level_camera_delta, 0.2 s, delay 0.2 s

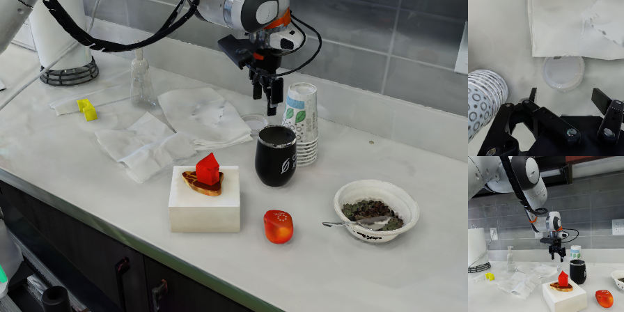R 78 633 1168, -1 100 -2, -34 1 94, 84. Camera 687, 0 55 83, 100 -1 0

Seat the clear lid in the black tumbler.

R496543501502500499500
